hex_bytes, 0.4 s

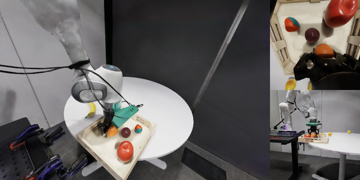R -75 450 352, 0 100 0, -61 0 -79, 67. Camera 476, 5 47 88, 99 -11 0

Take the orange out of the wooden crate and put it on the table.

7FF802808800800800AE0
